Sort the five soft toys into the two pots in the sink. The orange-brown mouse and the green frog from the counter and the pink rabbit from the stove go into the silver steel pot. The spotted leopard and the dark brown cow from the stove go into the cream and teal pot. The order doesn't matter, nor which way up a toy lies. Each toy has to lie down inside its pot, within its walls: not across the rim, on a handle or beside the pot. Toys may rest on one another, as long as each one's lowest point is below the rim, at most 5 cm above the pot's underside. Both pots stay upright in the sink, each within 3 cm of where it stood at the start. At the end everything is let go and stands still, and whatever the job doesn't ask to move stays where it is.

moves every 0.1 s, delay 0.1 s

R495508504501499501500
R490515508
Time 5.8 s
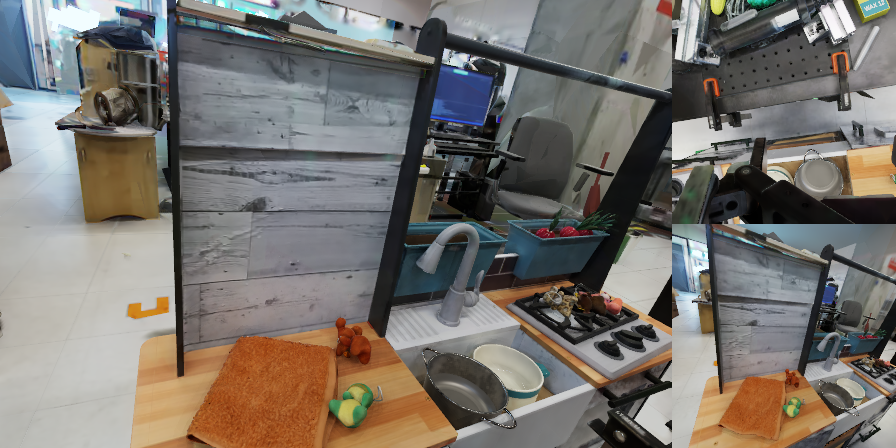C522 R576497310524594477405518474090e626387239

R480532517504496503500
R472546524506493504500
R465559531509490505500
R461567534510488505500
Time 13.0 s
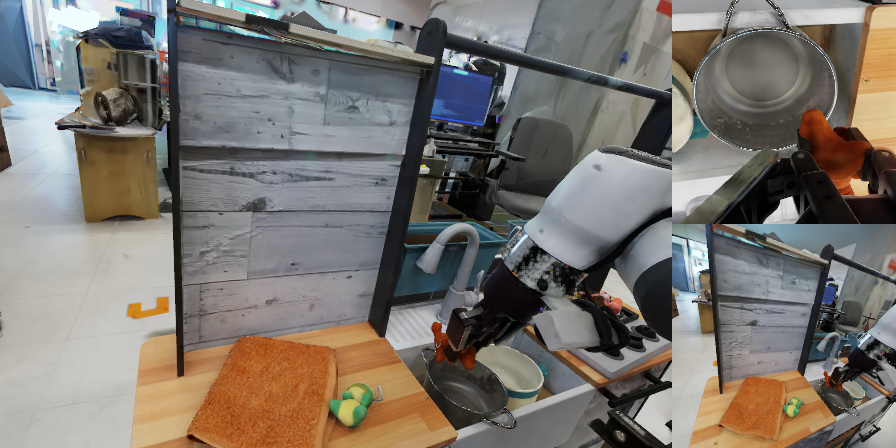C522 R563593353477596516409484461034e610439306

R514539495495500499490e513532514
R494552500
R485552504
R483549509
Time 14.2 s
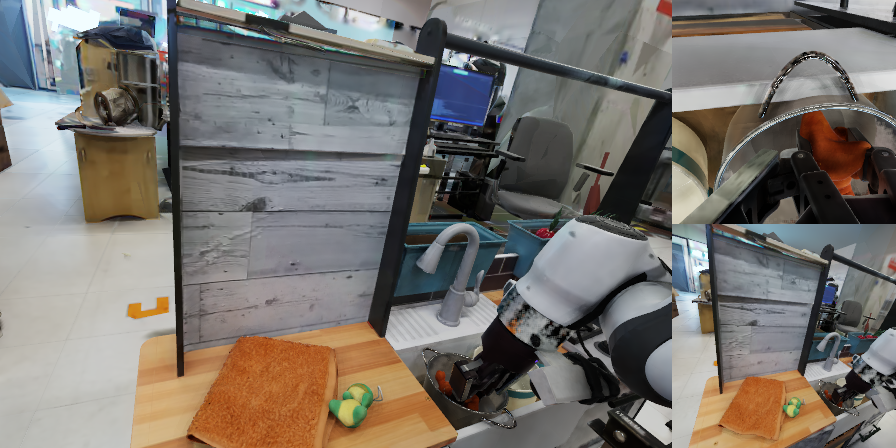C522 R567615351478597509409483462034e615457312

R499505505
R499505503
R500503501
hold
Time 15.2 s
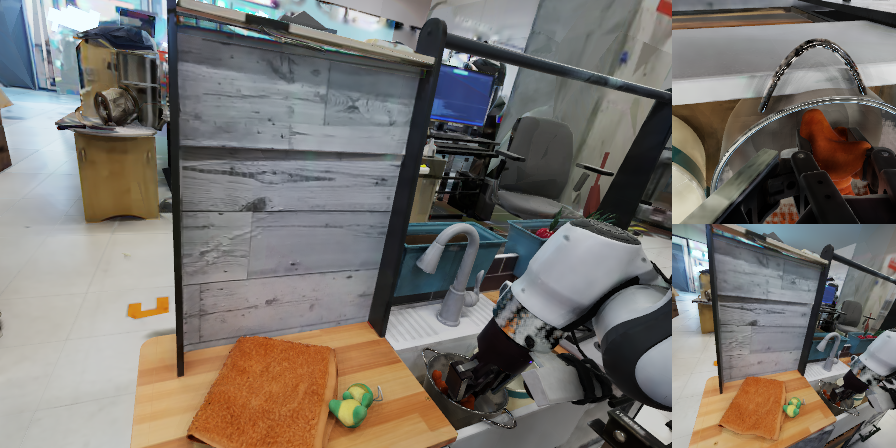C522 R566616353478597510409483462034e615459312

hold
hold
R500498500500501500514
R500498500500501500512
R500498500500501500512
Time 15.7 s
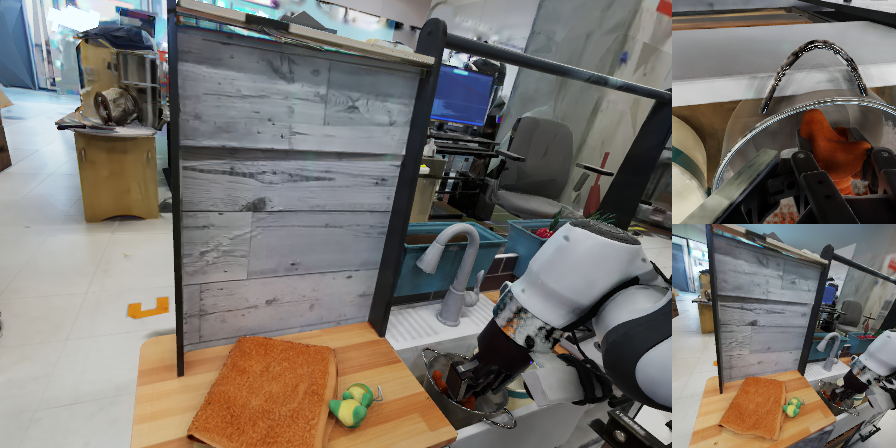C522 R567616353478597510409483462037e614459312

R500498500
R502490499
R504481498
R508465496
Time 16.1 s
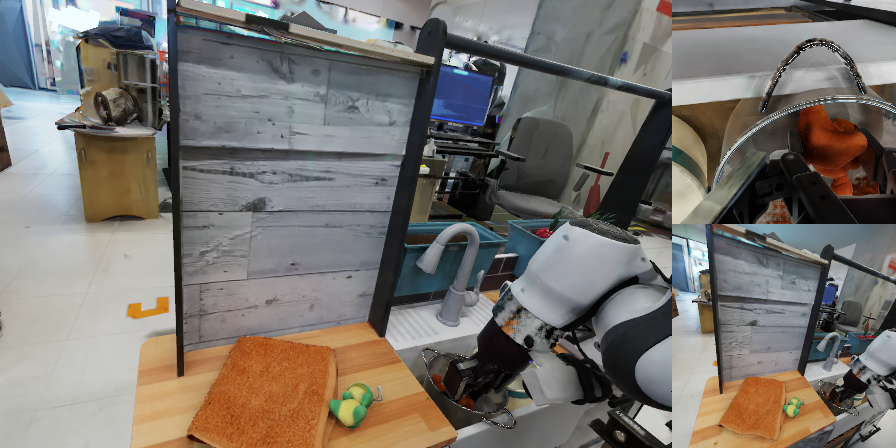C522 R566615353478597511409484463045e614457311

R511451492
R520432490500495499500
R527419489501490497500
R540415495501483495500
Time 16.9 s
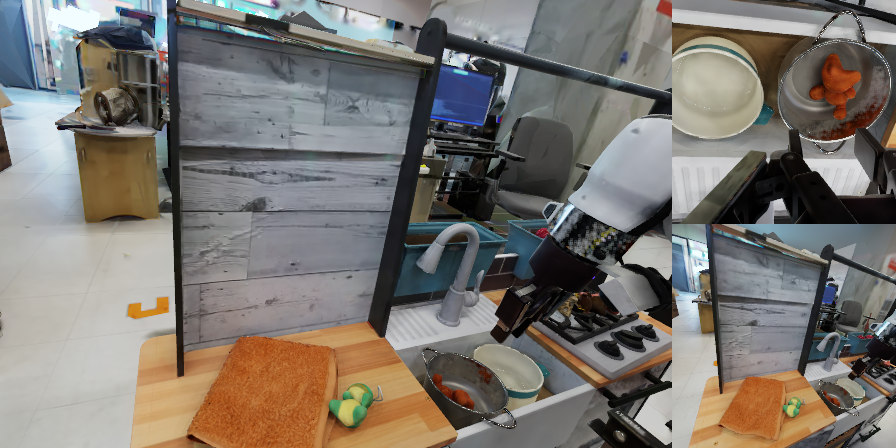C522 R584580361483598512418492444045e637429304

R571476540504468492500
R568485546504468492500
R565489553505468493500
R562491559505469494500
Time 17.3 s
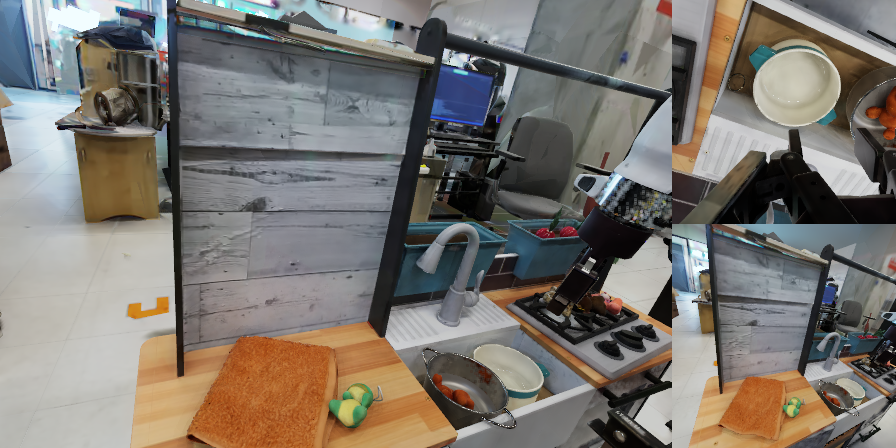C522 R605573370488599512435501424045e653425300

R561493562505469495500
R562495564504472496500
R563497565504474496500e534534503
R559504563504478497500e529540507
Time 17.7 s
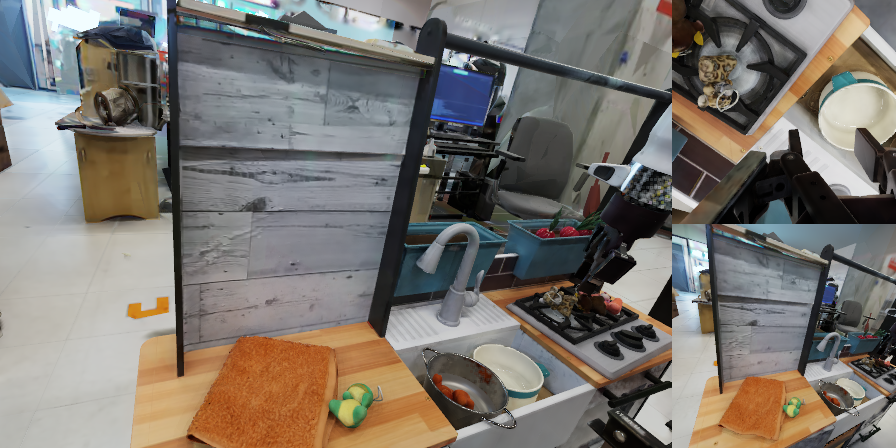C522 R626569386494599513460510409045e663429298

R554510561503480498500
R537519548502486500500
R523526538501491502500
R511522525501495503500
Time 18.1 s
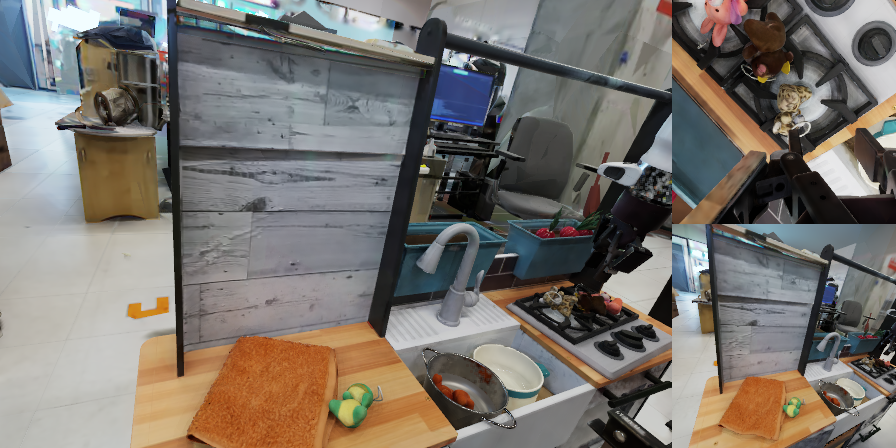C522 R642572401496599515478514404045e669438300

R505515517501497503500
R503507513501498502500
R503501512
R504499511
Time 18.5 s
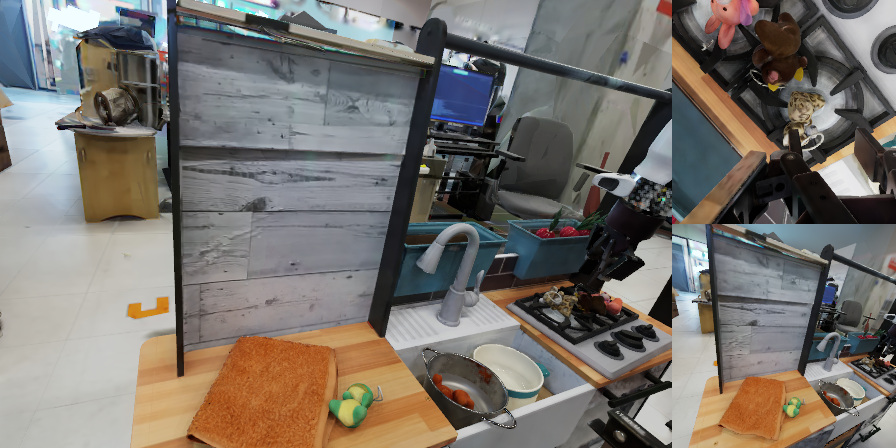C522 R642576403494599515478513403045e670443302

R504499509
R505501507
R504502503
R503502501
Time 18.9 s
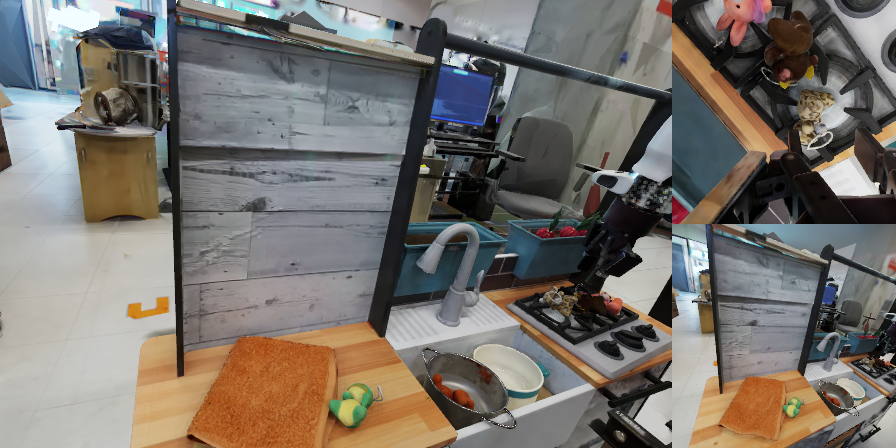C522 R643575405494599516480514403045e670444302

R501502500
hold
hold
hold
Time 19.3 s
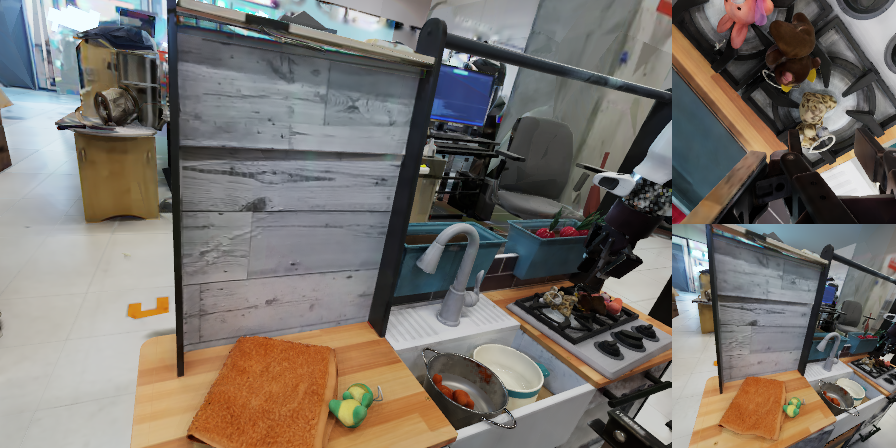C522 R643576406493598516479514403045e671446302

hold
hold
R501499499
R501499499
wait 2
R499508501499503500525
R497517503499506501525
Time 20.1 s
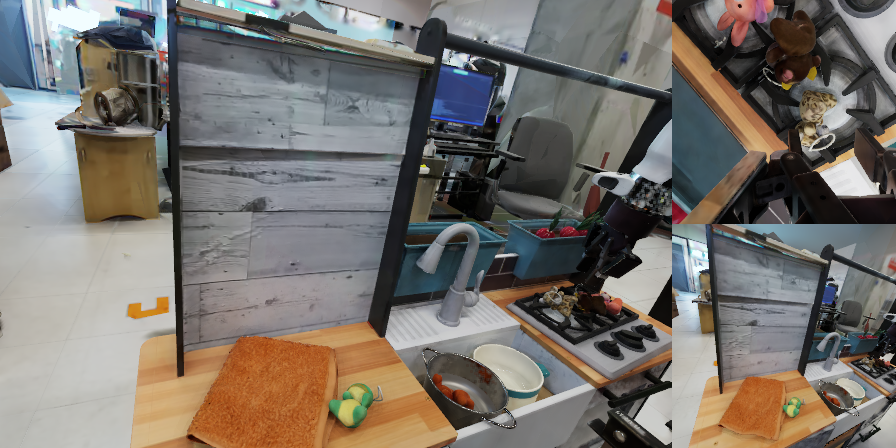C522 R643576406493599516480514403049e671447302

R495533507499511502521
R494548511499514502512
R494549512500511502500
R494545514501507501500
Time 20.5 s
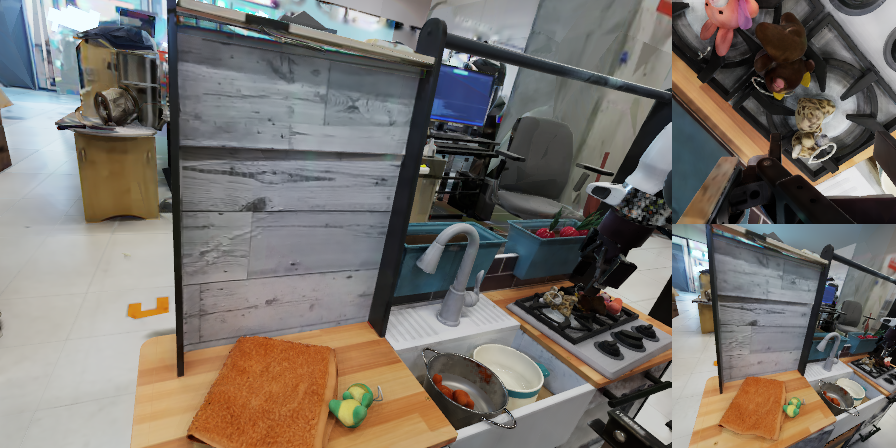C522 R642585405493599513471511405071e669452304

R495535514502505501500
R498527514503504501500
R499517513503503501500
R500511511503502500500
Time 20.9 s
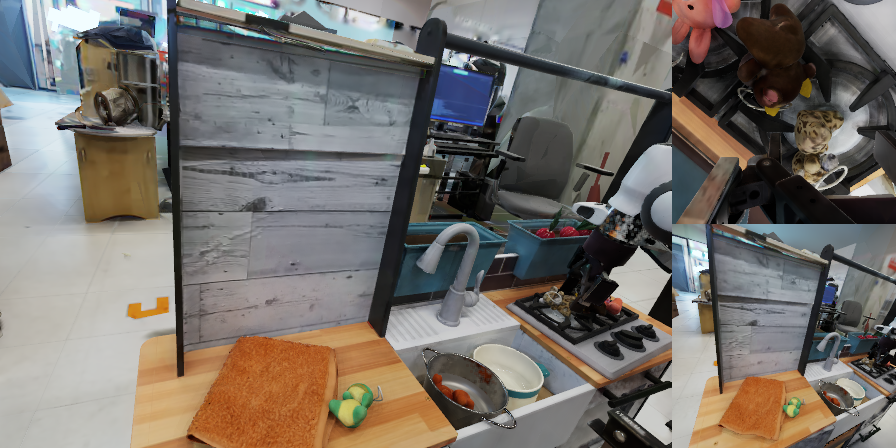C522 R641593407493599513469510405071e667459307

R500506509503502500500
R500504507
R500504506
R500504505
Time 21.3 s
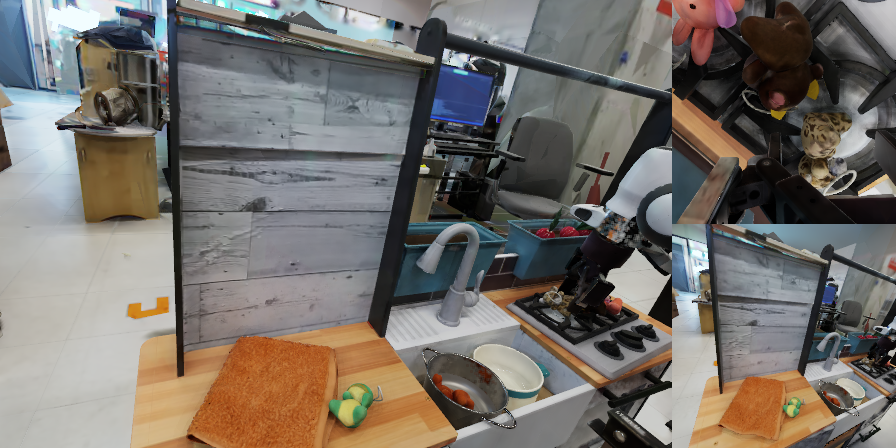C522 R641594408493599514468511406071e667461307

R499504504
R499503503
R499502502
hold
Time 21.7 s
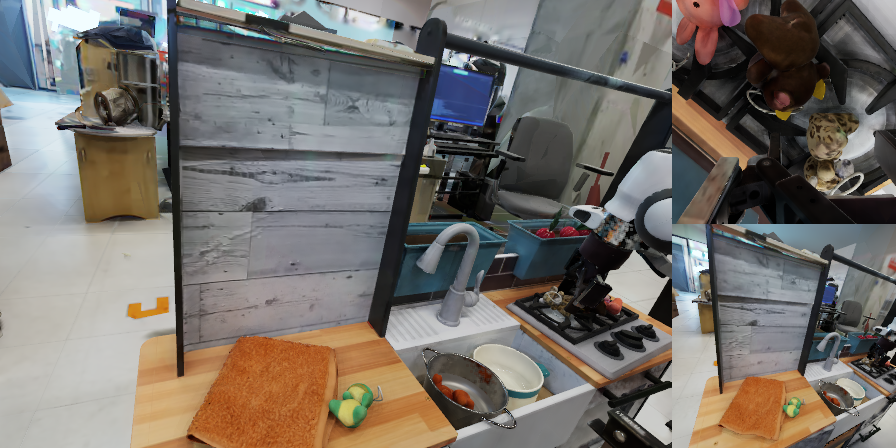C522 R641595409493598516468513406071e666462308

hold
hold
hold
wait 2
R499500499499500500460
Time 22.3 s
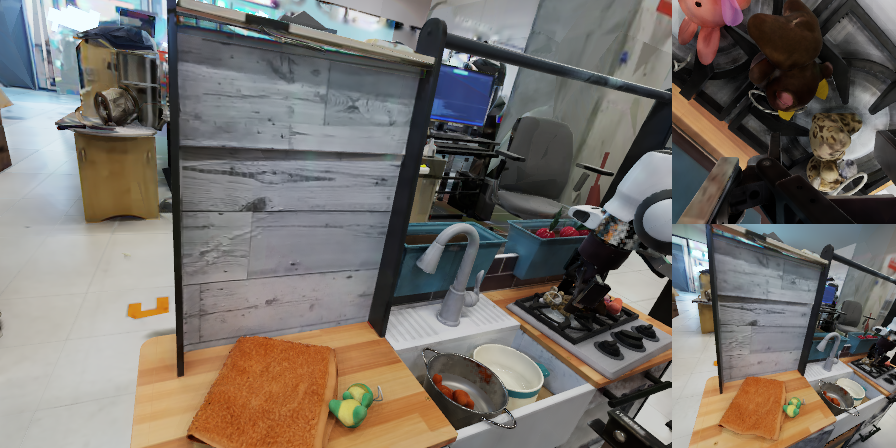C522 R641595409493598516467513406071e666462308

R500500499499500500460
R500499499499500500460
R500499499499500500460
R500499499499500500460
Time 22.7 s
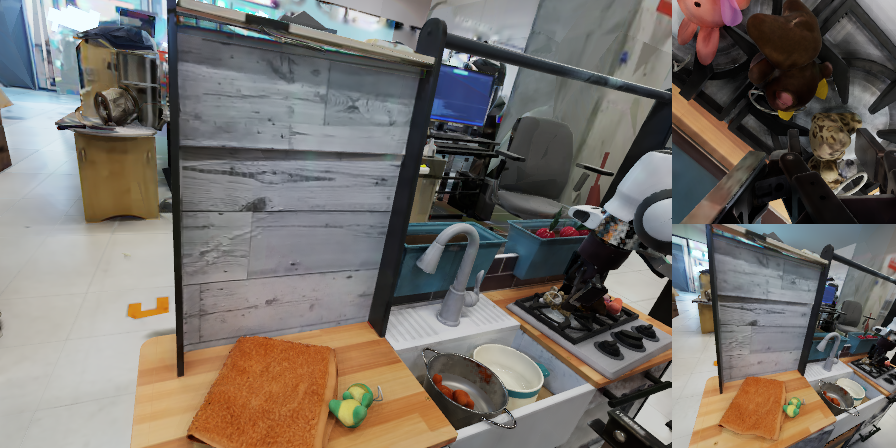C522 R641595409493598516467513406041e666462308

R500499499499499500465
R500499499499499500475
R500499499499499500477
R500490497500499500477
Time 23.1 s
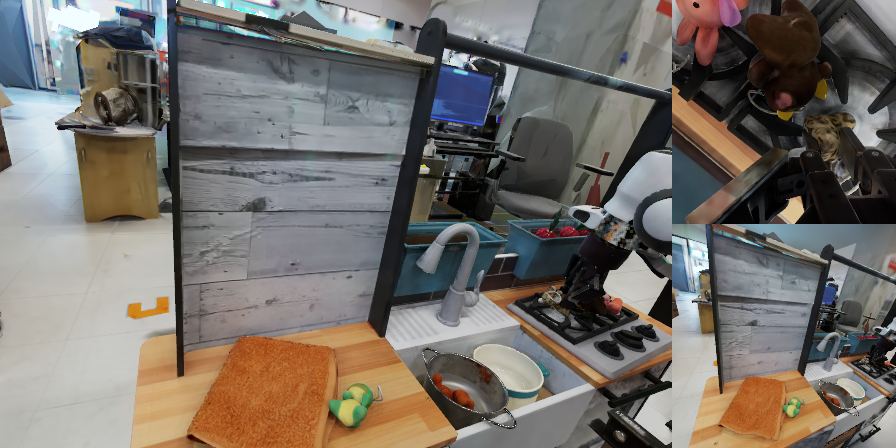C522 R641595409493599516467512407024e666462308

R501480496500499500477
R498464490500500500490
R495449482500502499490
R480451465500504498490
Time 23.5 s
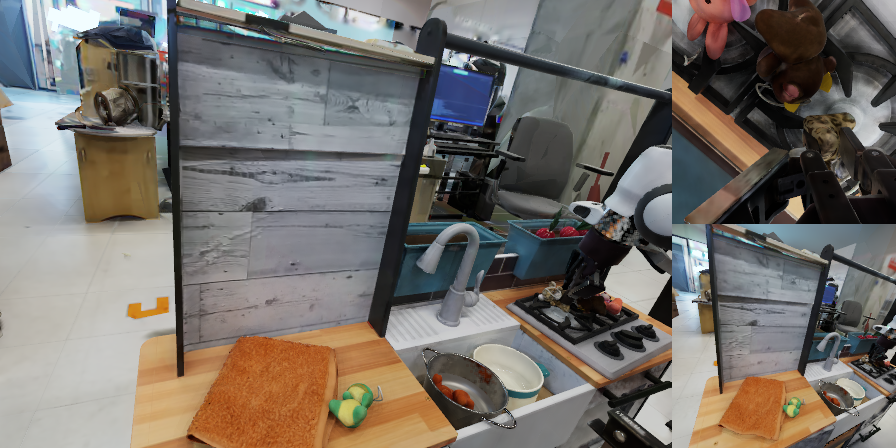C522 R640592410493598517467514407024e665459307

R467458449500507497490
R452478437501509496490
R445495430502510495490
R443507430503511495490
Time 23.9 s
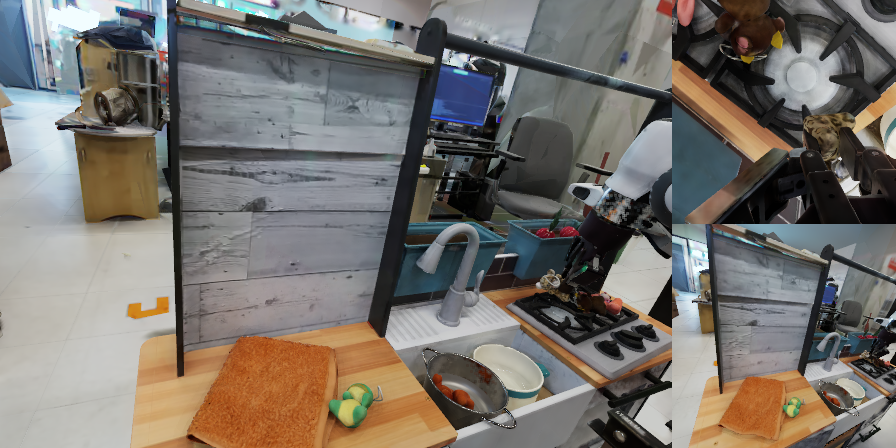C522 R629583401495598518461514409023e661446306

R443512432503512495490
R447519439504512495490e423478504
R449525446504512496490e419490504
R463537462504511497490
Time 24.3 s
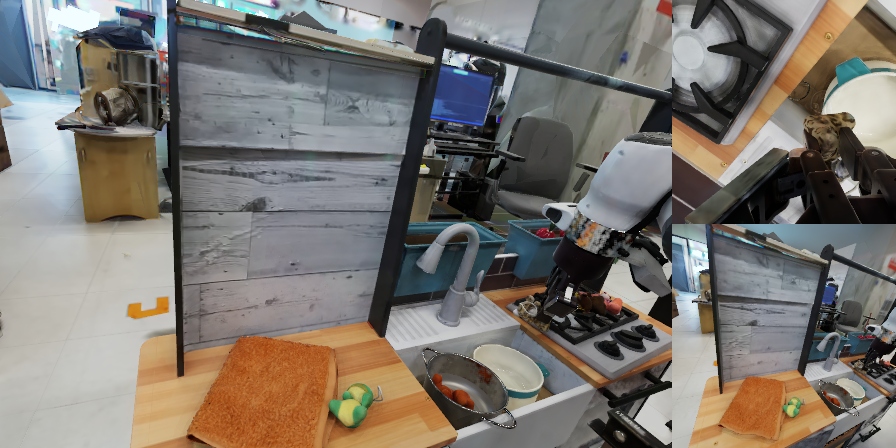C522 R610591383503598520452519414023e643441309

R474548476503509497490
R490558493502506499490
R500567506502503501490
R505562511502501503490
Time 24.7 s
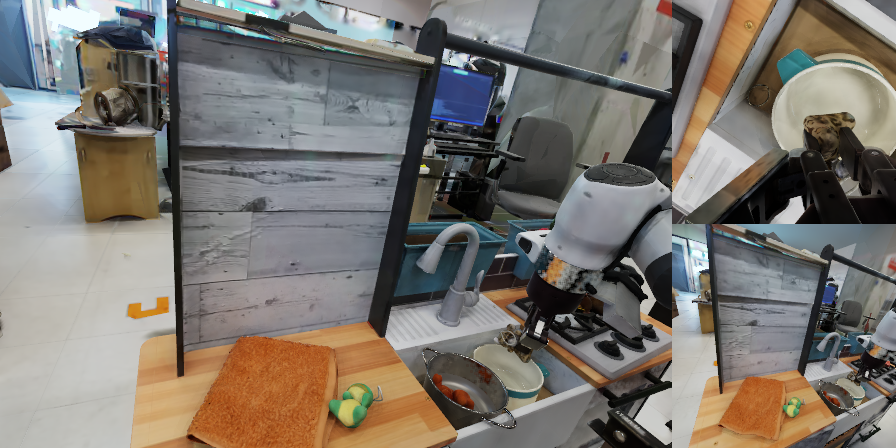C522 R602602376510597521445523419023e625446311

R505554511502500503490
R501543509502500503490
R498534508501499503490
R496523506501499503490
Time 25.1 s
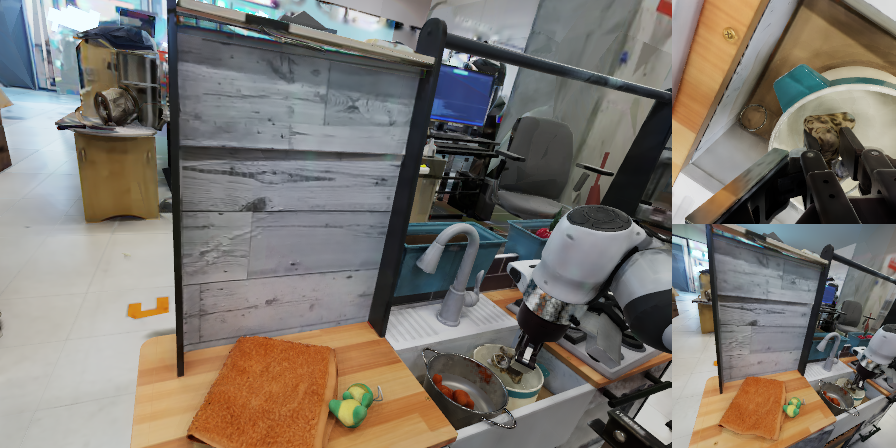C522 R605617378511597522444524420023e624460314

R496514503501499503490
R496509500500499503490
R497505498500499503490
R497504496500499503490
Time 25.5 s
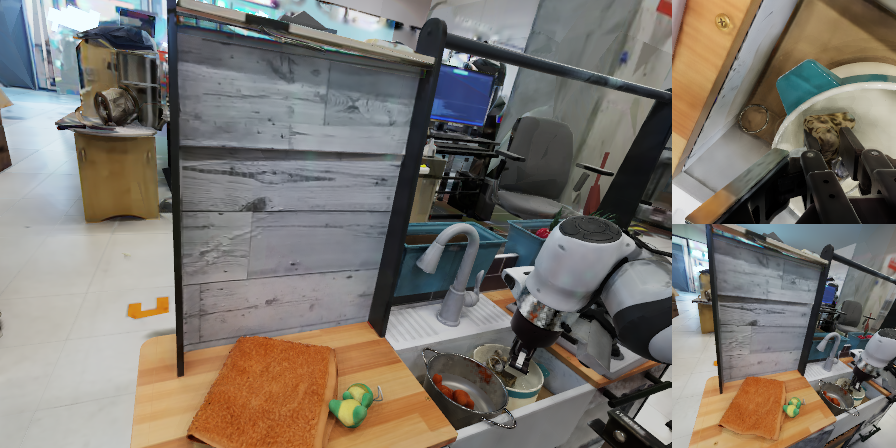C522 R605620380511597523444525421023e624464314

R497505495500499503490
R497505495
R498504496
R499502498
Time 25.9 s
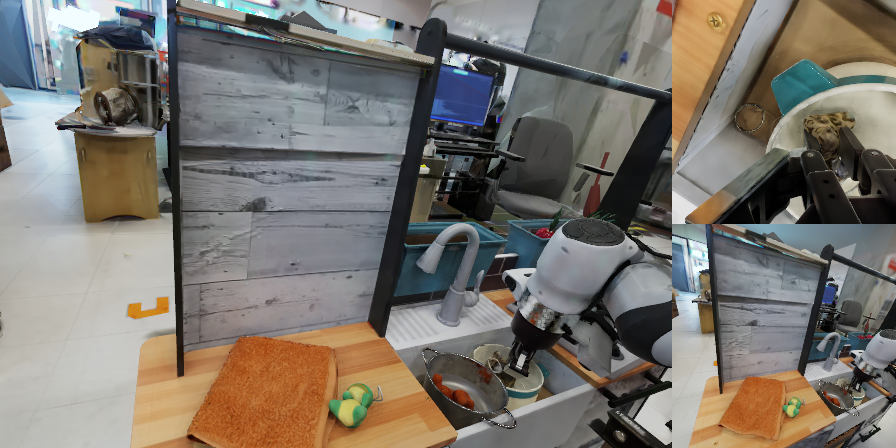C522 R604621379508597523445523420023e625465314

hold
hold
hold
hold
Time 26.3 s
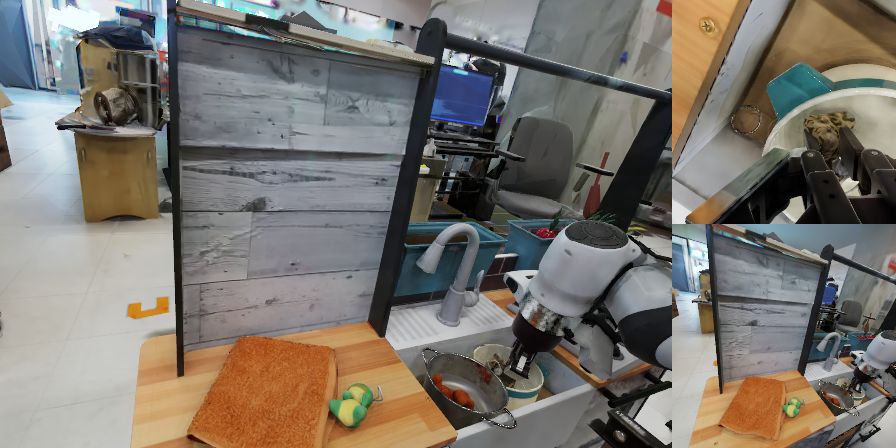C522 R604622379508597523444523420023e625466314

hold
hold
hold
R501499500499500500517
R501499500499500500517
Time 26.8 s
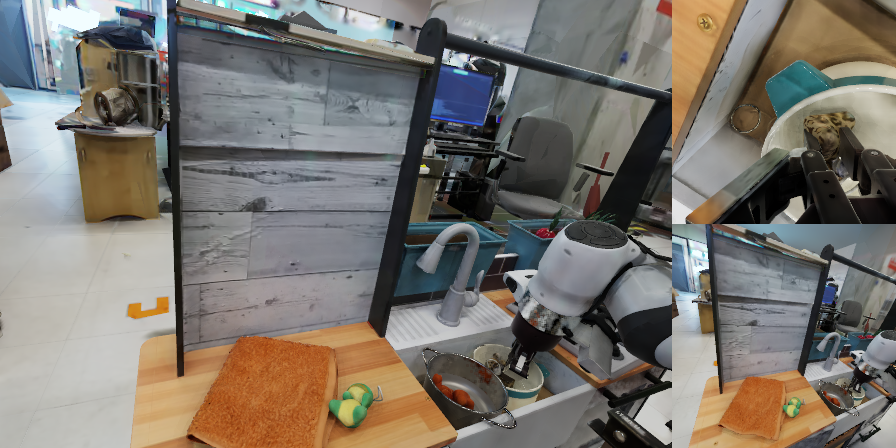C522 R604622379508597523444523420023e625466314

R501499500500500500517
R502499500500499499508
R500491498
R500483496
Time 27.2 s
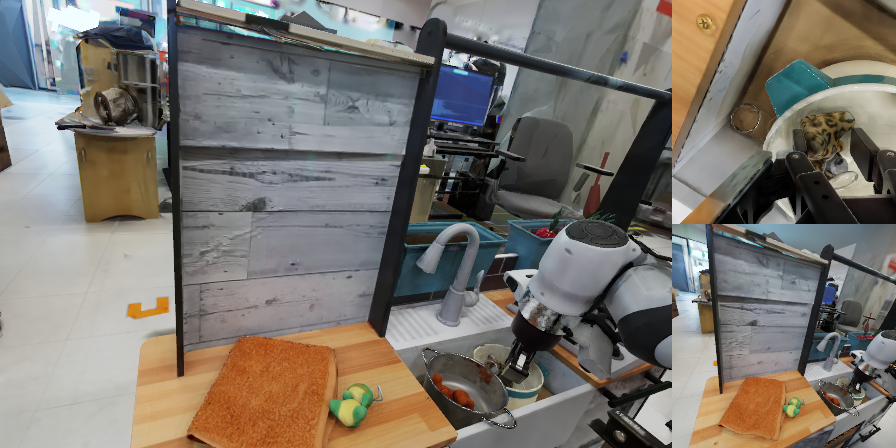C522 R603621380507597523444523421040e626465314

R498465491
R496448486
R495426480499499499500
R496410475498498499500
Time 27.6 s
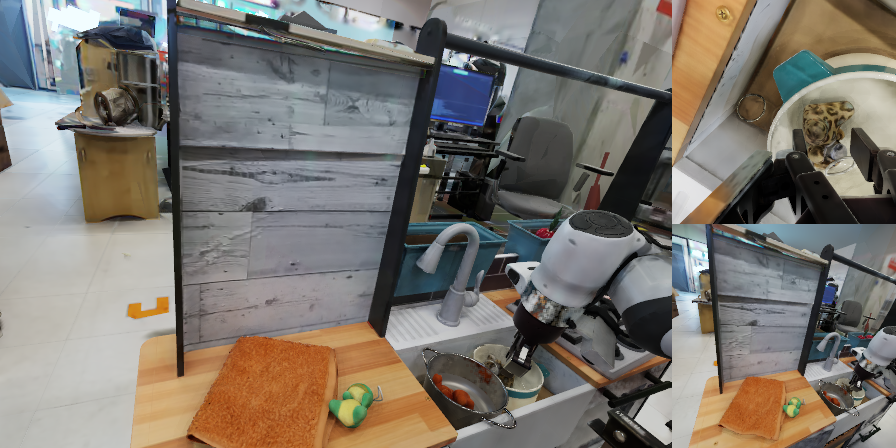C522 R602615380507597524445523420040e626459313

R507401476496496499500
R520398477494493499500
R542410489493490499500
R559424499492488499500
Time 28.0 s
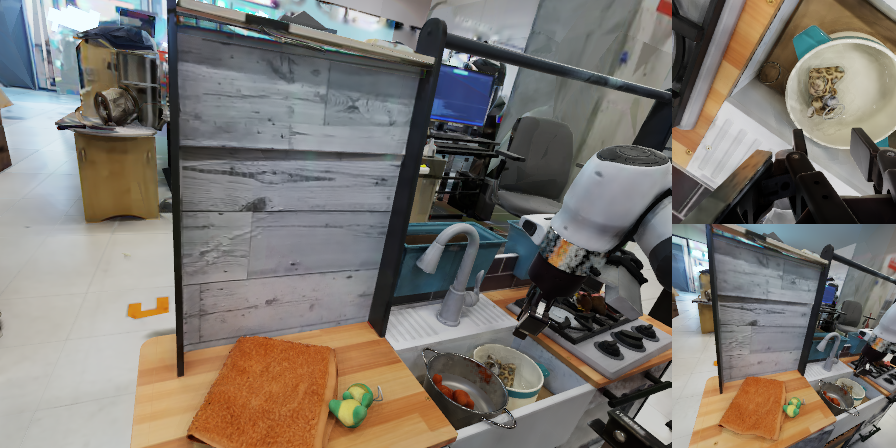C522 R603587380504597523449522417040e634438308

R572447511491486500500
R575466520491485501500
R573479528491485502500
R569487535492484503500
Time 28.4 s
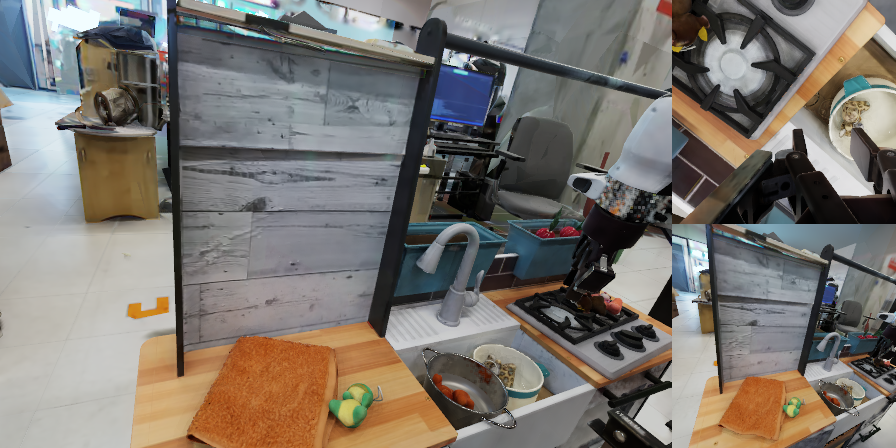C522 R627573387503599516461516409040e653429302

R564492543492485503500
R562496548493486504500
R557505549494488504500
R553512549495490505500
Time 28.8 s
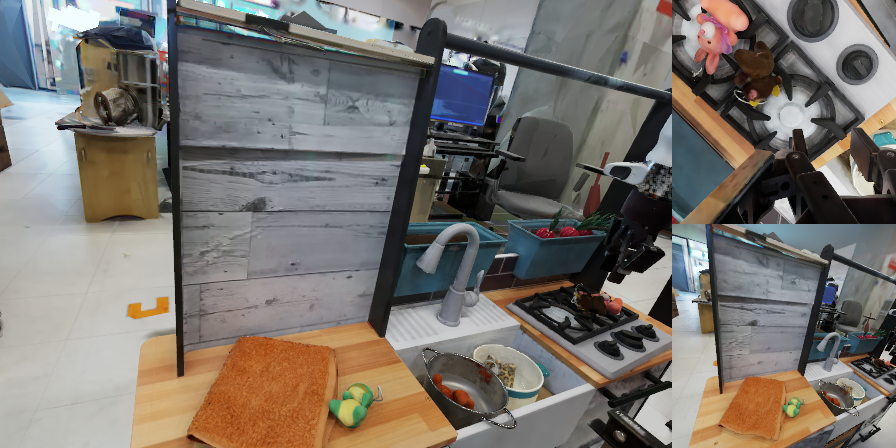C522 R647568397501600510473510404040e666434299

R535523538496493504500
R519531529497496504500e501547517
R503527518498498504500
R496519511499498503500
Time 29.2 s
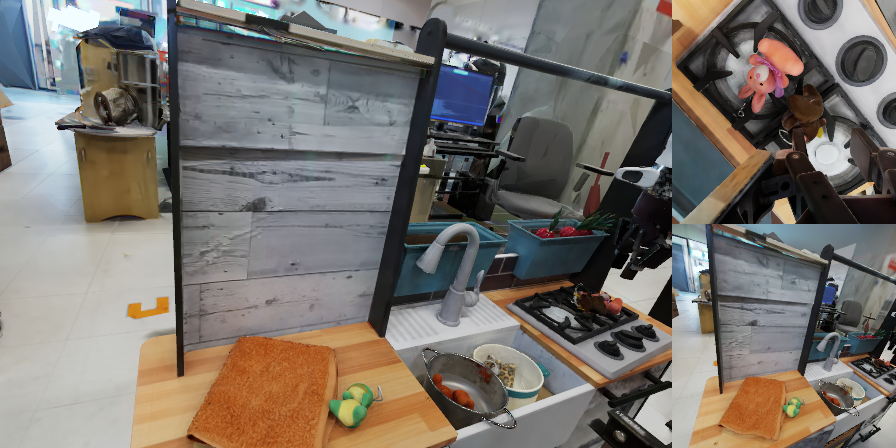C522 R661572407498600507479506402040e671444302

R495509507
R496503505
R497501503
R497501502
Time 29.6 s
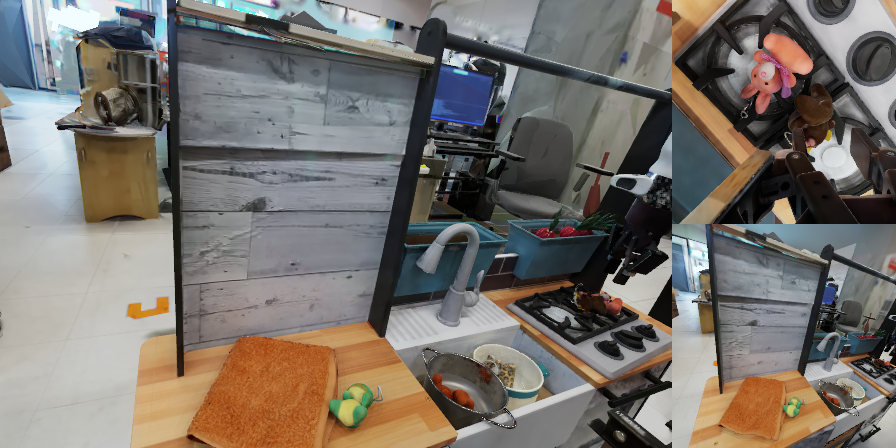C522 R660575409497600507480506402040e671449303

R498502501
R499503500
R500503500
R501502499
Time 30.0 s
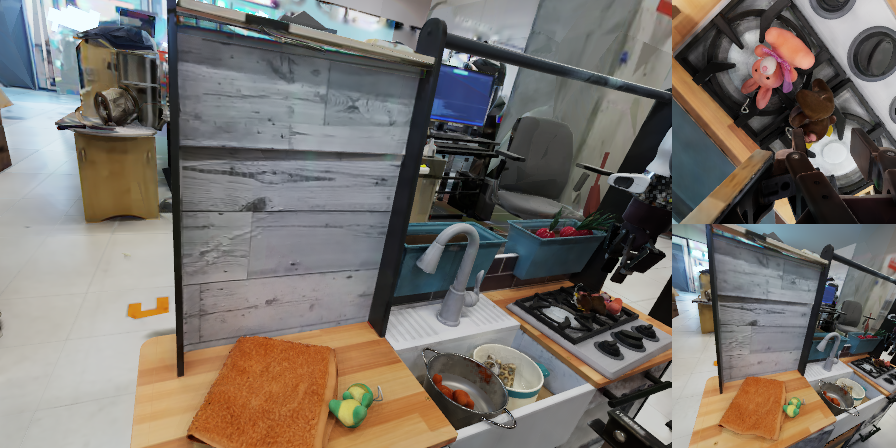C522 R659575409496600506481505402040e670449304

hold
hold
hold
hold
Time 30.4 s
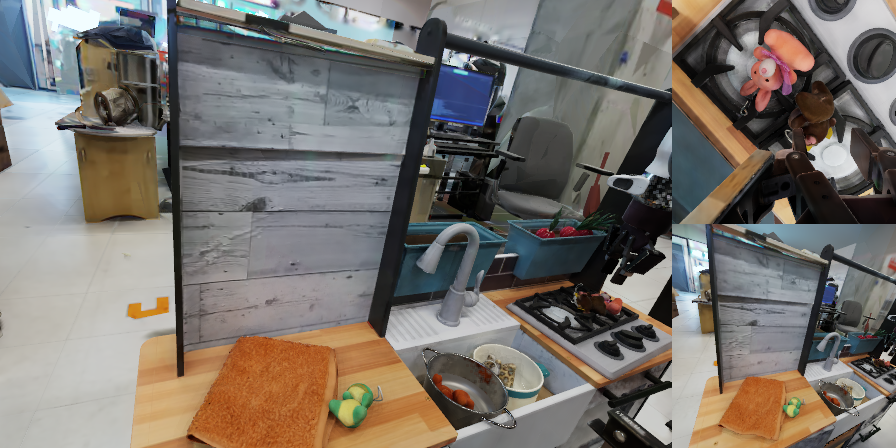C522 R660576409496600506481505402040e670449304

hold
R499509500500499500531
R498518500500497500531
R497534502500495500527
R497548504500493499517
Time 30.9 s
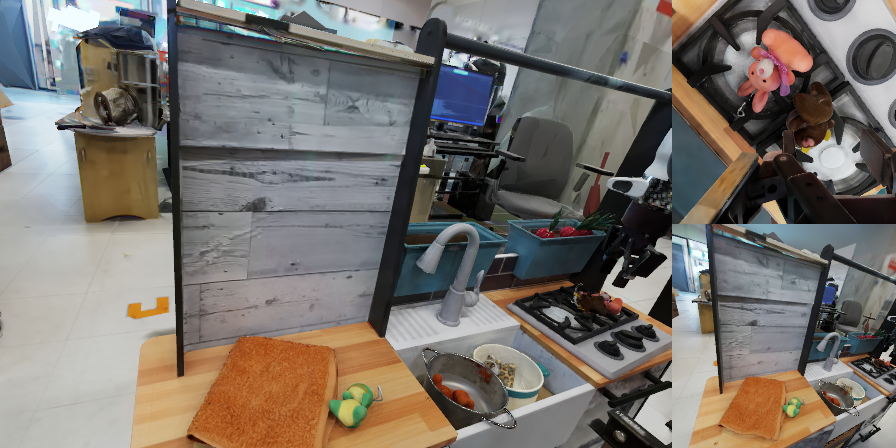C522 R659579408496600505483504402063e669452305

R498548506501495499508
R499543509502497499500
R500533511503498499500
R502524511503499499500
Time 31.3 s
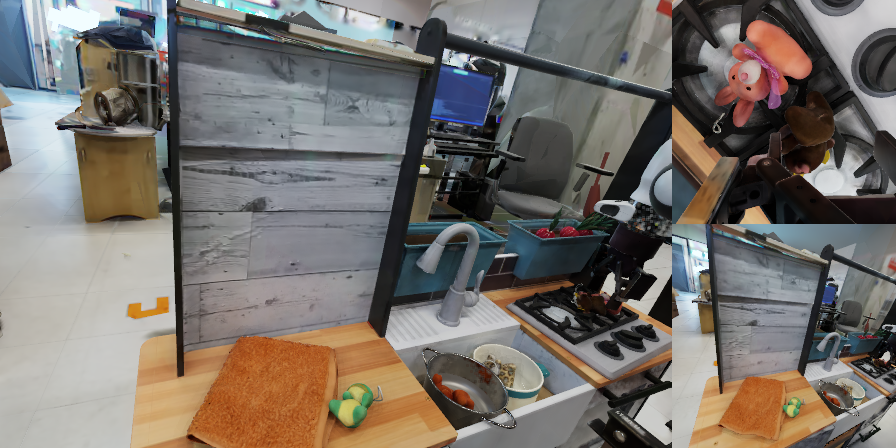C522 R658591407496600502487502401071e668460307

R503514510503499499500
R503508509503499499500
R502504508503499498500
R502502507503499498500
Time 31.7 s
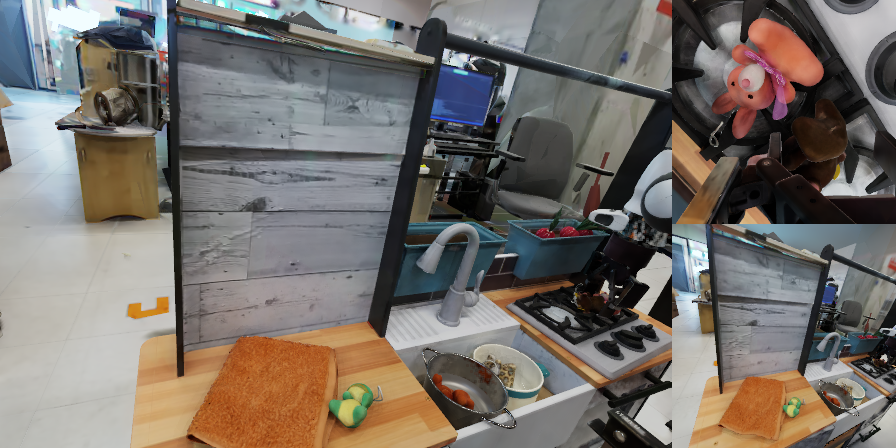C522 R658595409495600503487502401071e667465307

R501501505503499498500
R501502505
R501502503
R501502502
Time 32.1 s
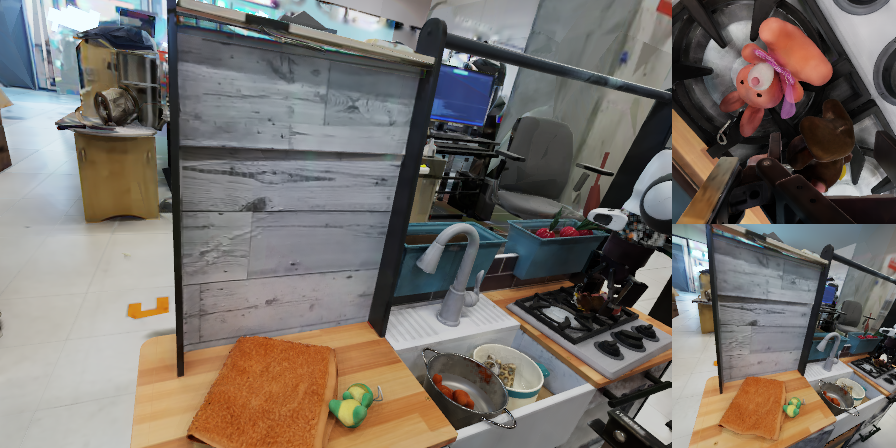C522 R658595410496600505489504401071e667465308

hold
hold
hold
hold
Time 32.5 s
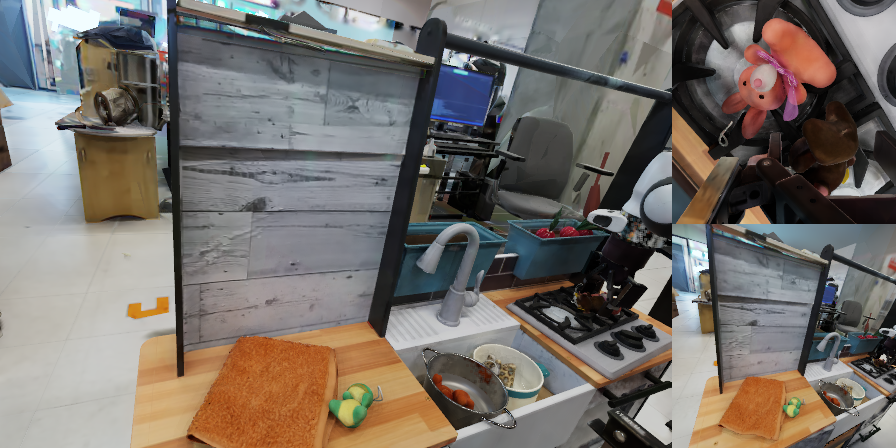C522 R659596410497600506489505401071e667466308

hold
hold
R500499499500500500460
R500499499500500500460
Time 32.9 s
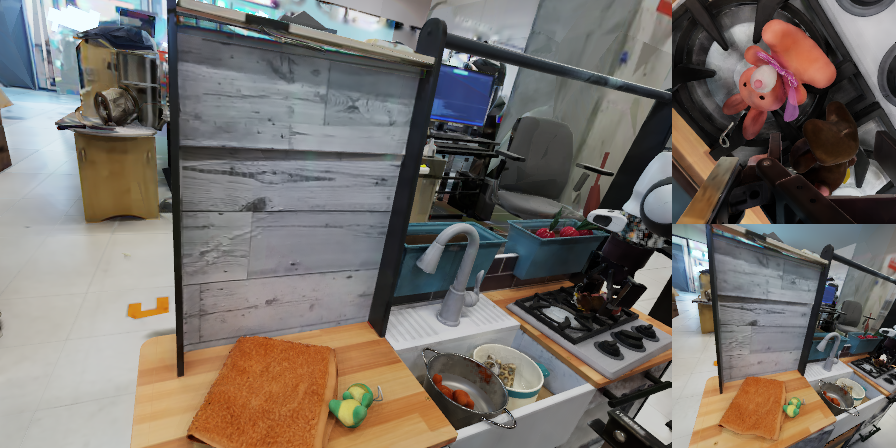C522 R659596410497600506488505401069e667466308

R500499499500500500460
R500499499500500500460
R500499499500500500460
R500499499500500500465
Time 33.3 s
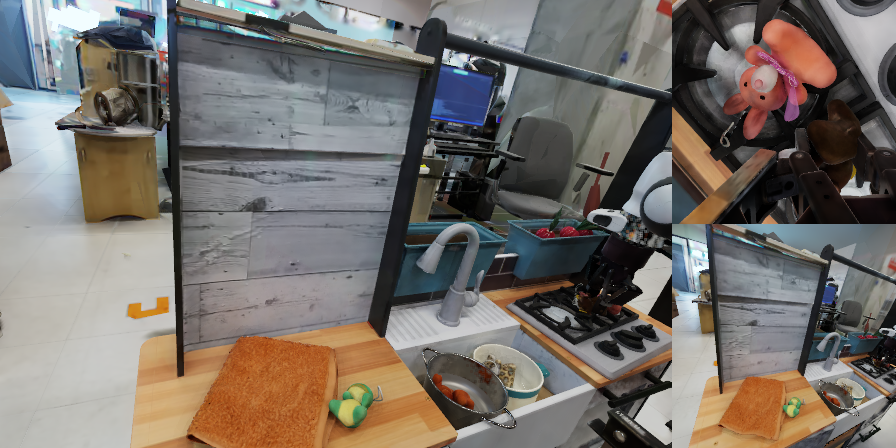C522 R659596410497600506488505401035e667466308

R500499499500500500466
R500499499499500500466
R500490498
R500480497
R496463493499502501490
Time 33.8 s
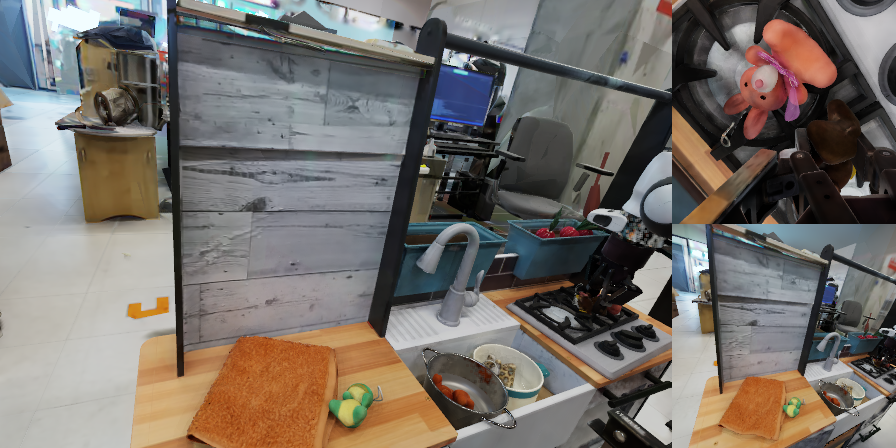C522 R659595411497600506488506401035e667464307

R491448488498503502490
R473449473497505503490
R458455458495507503490
R442474445494510504490
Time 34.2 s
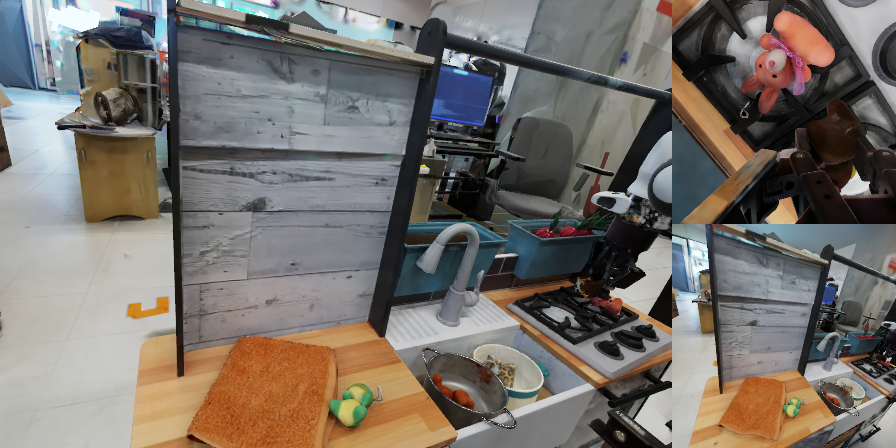C522 R656585411497600507484507402035e667457306

R433489439494512505490
R430500437494514505490
R430505438495515505490
R433507441495515504490
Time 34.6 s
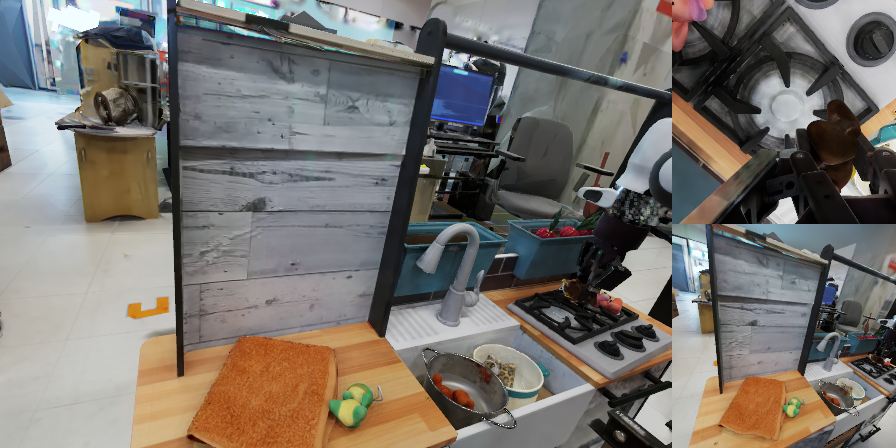C522 R633584395491600503470500405035e664446306

R436508444495515503490
R439513448496515503490
R440518452496514503490
R448533460497513502490e463506512
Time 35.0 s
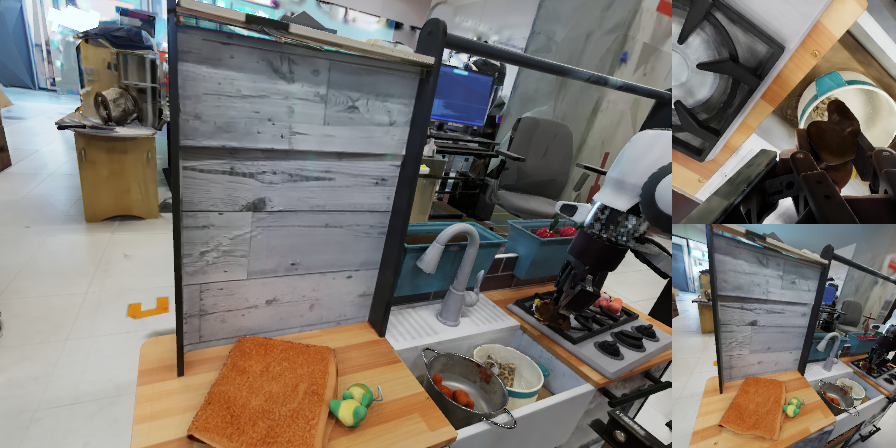C522 R612590380486599500455494411035e656444308

R455545467497512502490e462521515
R468555480498509502490
R477562490498506502468
R486555500499504502469
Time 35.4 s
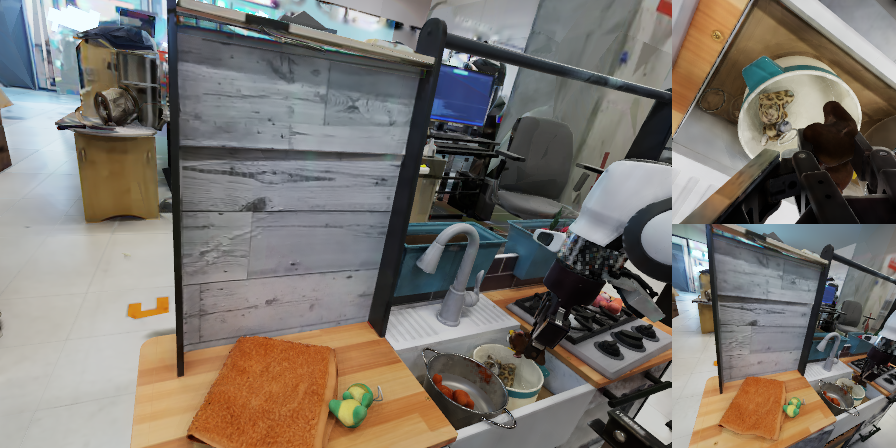C522 R601604369486599498447491416032e648450311

R491547507500503501469
R492537509
R492531510
R491520509
